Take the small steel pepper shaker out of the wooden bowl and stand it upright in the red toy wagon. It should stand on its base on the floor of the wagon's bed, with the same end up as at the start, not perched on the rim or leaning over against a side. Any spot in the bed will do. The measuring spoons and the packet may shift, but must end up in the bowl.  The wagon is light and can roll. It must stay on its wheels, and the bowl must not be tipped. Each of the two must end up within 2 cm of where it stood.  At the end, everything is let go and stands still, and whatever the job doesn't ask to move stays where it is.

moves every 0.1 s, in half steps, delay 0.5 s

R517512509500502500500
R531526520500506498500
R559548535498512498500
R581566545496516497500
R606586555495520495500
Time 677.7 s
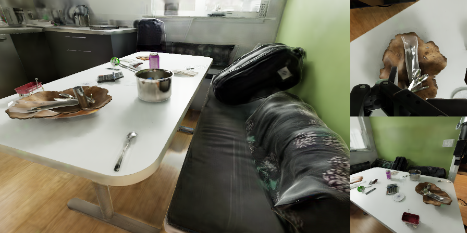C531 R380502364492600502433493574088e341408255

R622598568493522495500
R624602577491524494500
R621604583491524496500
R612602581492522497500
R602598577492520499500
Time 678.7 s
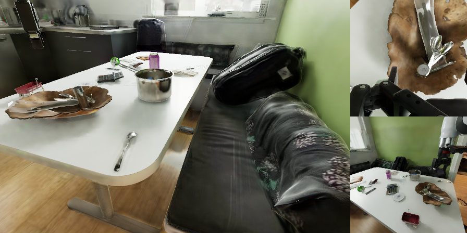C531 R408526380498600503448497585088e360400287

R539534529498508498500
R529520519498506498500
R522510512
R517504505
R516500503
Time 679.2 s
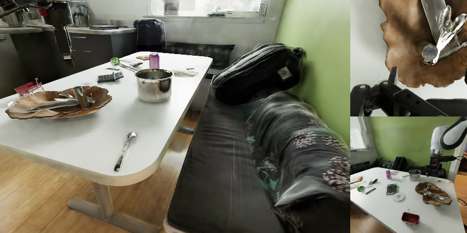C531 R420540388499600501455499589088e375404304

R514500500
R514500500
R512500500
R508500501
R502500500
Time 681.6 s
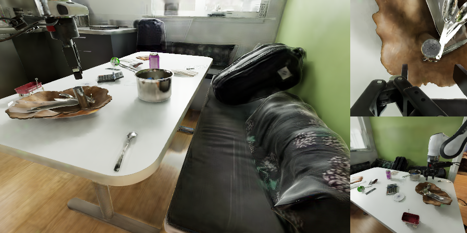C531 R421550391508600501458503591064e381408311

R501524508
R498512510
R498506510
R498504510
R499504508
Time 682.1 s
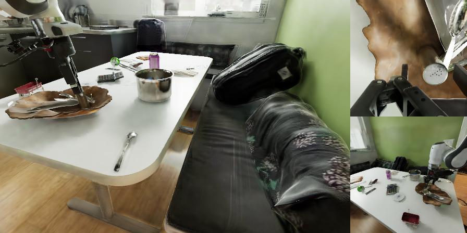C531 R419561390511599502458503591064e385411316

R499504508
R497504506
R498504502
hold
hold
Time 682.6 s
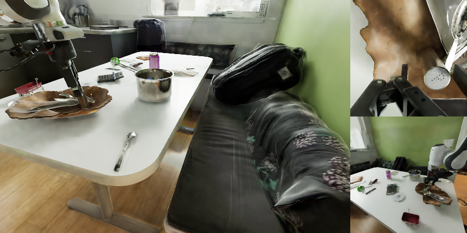C531 R419563390511599503458502591064e386412318

hold
hold
hold
hold
hold
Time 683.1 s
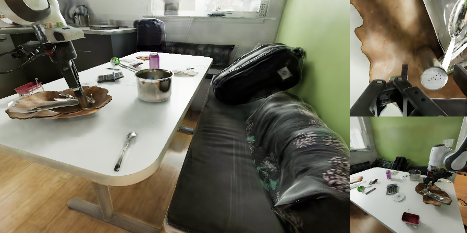C531 R419564391511599505458501591064e386413319

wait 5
R500496500500500498460
R500496500500500498460
R500496500500500500460
R498498500500500500460
R500496500500500500460
R500498498500500500468
R500498498500500500468
R500498498500500500468
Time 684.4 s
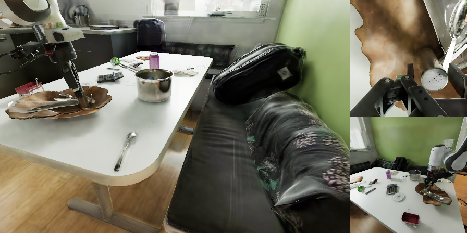C531 R419564391512599505458501591046e386413319

R500498500
R500498500
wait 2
R496478499
R494458497
R489428496
R479402494
R451386503495498503490
R427378513495498507490
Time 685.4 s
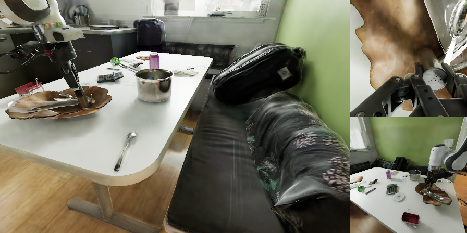C531 R419563391512599505458501591032e385412318

R393408532494498509490
R368440547494498509490
R353474563492498509490
R347494574492500511490
R349502583494502513490
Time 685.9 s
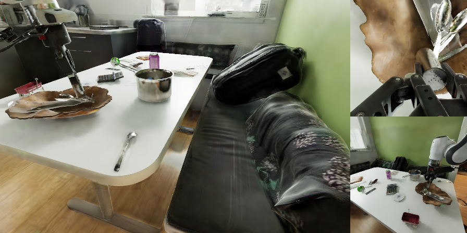C531 R415550393512599506459500591032e379407311

R354508590494504513490
R362514591494504513490
R366518590492504513490
R377522584492504513490
R388524580492504513490
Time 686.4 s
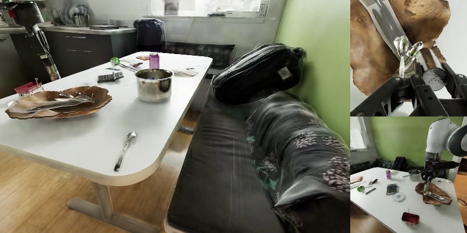C531 R391539401509600504456500590032e369404306

R404526572492504509490
R415526568493502507490
R428526560493502505490
R438526554495502503490
R451524546495502503490
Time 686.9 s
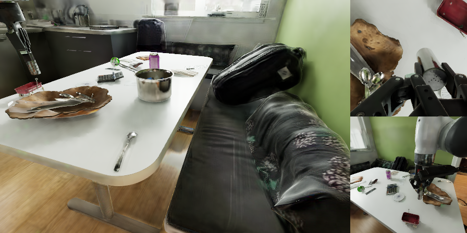C531 R365539414504600503457499590032e368407314

R461522538
R476518530
R486514524
R493512519
R495510515
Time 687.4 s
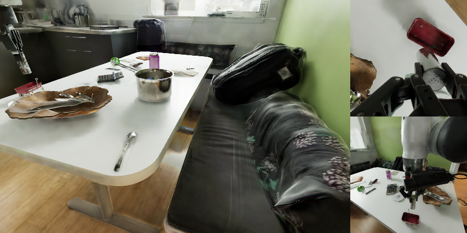C531 R351541422501600502457498590032e368411323

R495510515
R496510513
R496510509
R499506506
hold
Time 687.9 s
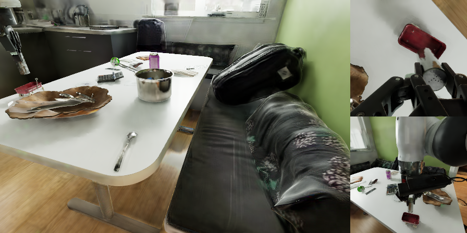C531 R348542425500600502458498591032e368413326

hold
R503496496
R501496496
R501498496
R501498496
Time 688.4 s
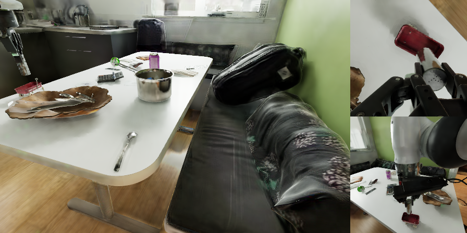C531 R347544427500600500458500591032e369415329

R501498496
R501498496
R501498496
R501498496
R498518489
R493536482
R493552482
R492560490
R492560501
R493554505
R494540509
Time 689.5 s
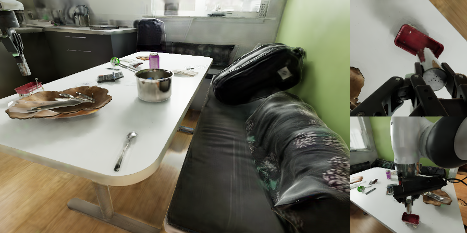C531 R347545426500600499458500591032e369415329

R496534509
R496530511
R496530511
R496530511
R496532511
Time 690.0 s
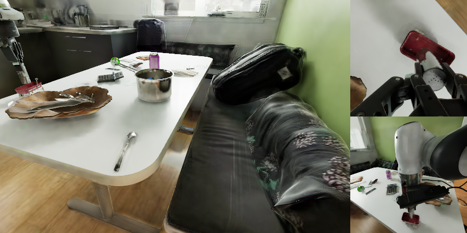C531 R346553423500600498458502591032e370417332

R498532512
R498526512
R498520512
R496514511
R496512511
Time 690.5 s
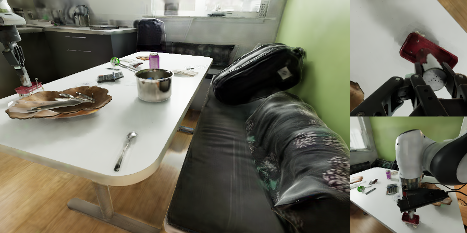C531 R346556423500600498458501591032e370419334

R496510509
R497508508
R499504506
R501502504
R501500504
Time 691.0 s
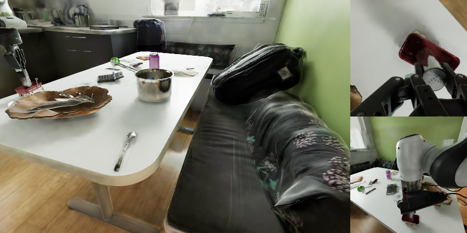C531 R346558424500600499458501591032e370420335

hold
hold
hold
hold
hold
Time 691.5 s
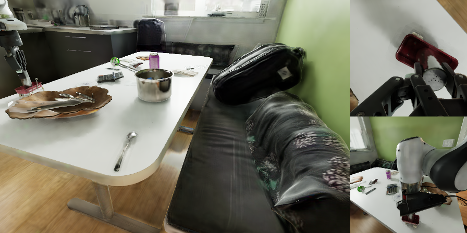C531 R346560424500600500458500591032e370421336

R500500498498500500524
R500498498498500500524
R500498498498500500524
R500500498498500500516
R501500496498500500507
R501500496
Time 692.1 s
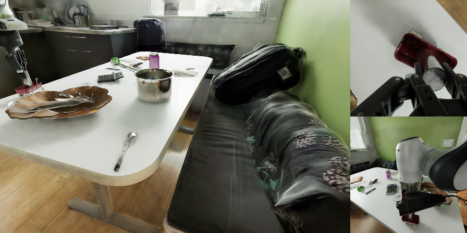C531 R346560425500600500458500591032e370421336

hold
hold
hold
hold
hold
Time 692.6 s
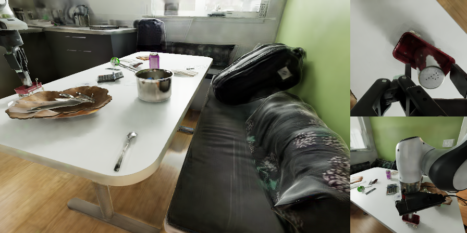C531 R346560425500600500458500591056e370421336

hold
R498480500
R498458500
R498426498500500500532
R499396496500500500532
R500380490500500502529
R502376488502500502520
R505410485502498502510
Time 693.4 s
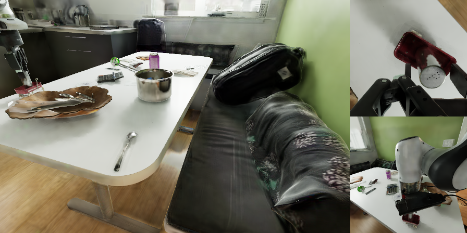C531 R346559425500600500458500591056e370420335

R505446483
R504478480
R502494480
R502498480497500506500
R503496484
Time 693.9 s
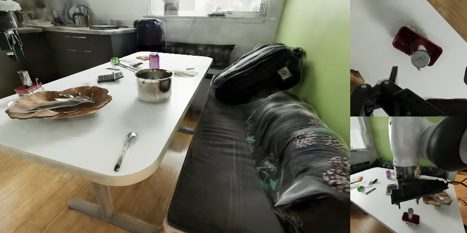C531 R345543427501600500459501591087e368415329

R502492490
R501492494
R498494498
hold
hold
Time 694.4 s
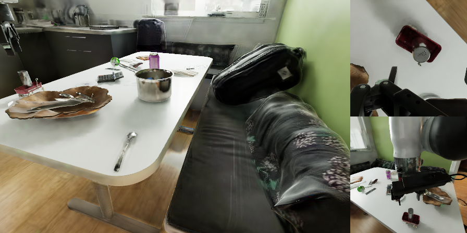C531 R345539426501600499458501591088e367413326

hold
R499502504
R499502504
R499502504
R499502504
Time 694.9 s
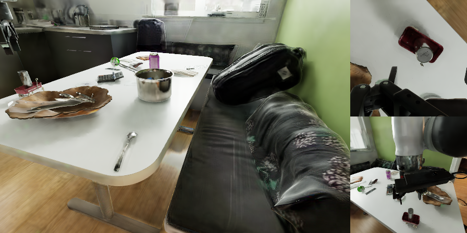C531 R346538424500600499458500591088e367412324

R499502504
R499502504
R499502504
R499502504
R499502504
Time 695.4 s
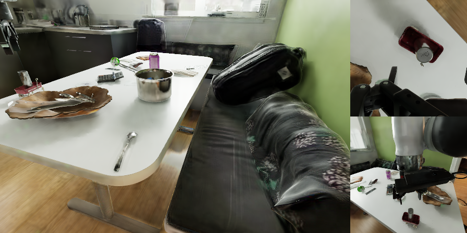C531 R346538424500600499458501591088e367412324

R499502504
R499502504
R499502504
R499502504
R499502504
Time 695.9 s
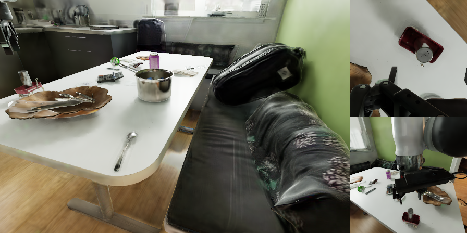C531 R346538424500600499458501591088e367412324

R499502504
R499502504
hold
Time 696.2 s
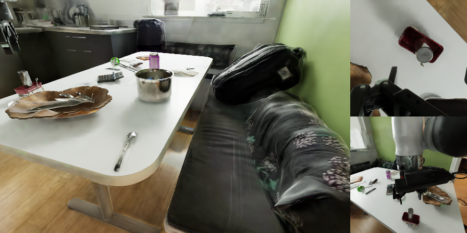C531 R346538424500600499458501591088e367412324

done
